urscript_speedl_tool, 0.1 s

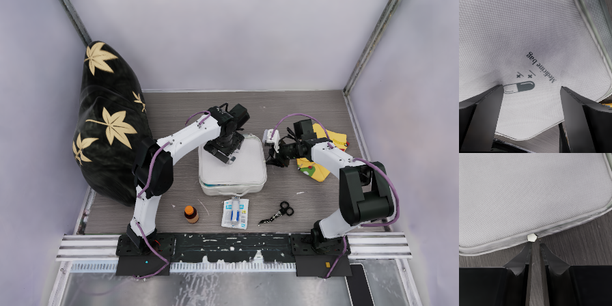R 132 858 477, -78 60 20, 23 -2 97, 11. L -11 837 497, -5 97 23, 57 -16 81, 69. Camera 947, -2 86 51, 100 2 0

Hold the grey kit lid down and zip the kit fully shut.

speedl(in_tool([0.012, 0.093, 0.019, 0.07, 0.01, -0.06]), a=5) # right
rq_move(238) # right
speedl(in_tool([0.000, -0.003, -0.002, -0.02, -0.01, 0.00]), a=5) # left
rq_move(55) # left
